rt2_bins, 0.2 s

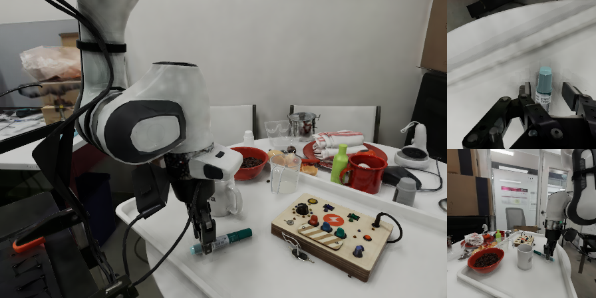R 388 -14 29, 3 -1 -100, 33 94 0, 48. Camera 163 -367 403, 59 71 -39, 75 -66 -6

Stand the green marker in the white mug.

0 128 128 128 128 128 128 114
